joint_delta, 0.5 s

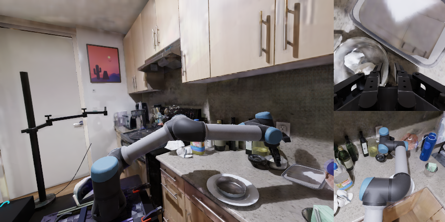R joints -202 -25 31 -110 -95 27, 905 -250 49, 20 -17 -97, -77 -64 -5, 21. Camera 22 -658 468, 42 90 -10, 90 -43 -6

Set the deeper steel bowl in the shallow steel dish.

R499502498500500500490
